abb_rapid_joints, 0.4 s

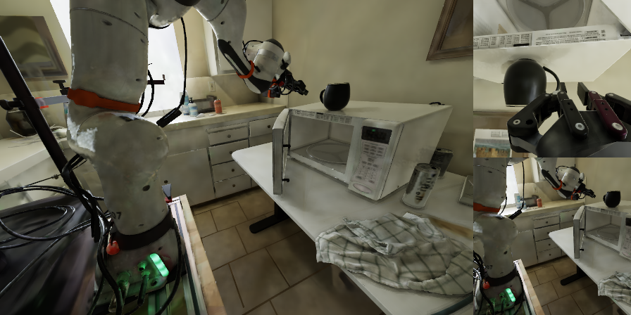R joints 31 18 -10 -101 -74 155 90, 753 259 395, 83 -14 -54, 16 99 -1, 26. Camera 92 -385 469, 35 84 -41, 90 -43 -9
MoveAbsJ [30.5,18.1,-9.6,-100.6,-73.9,154.8,90.4], vmax, fine, tool0;
g_MoveTo 26.3;

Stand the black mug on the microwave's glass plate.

MoveAbsJ [31.6,18.1,-11.4,-99.8,-77.0,153.7,94.2], vmax, fine, tool0;
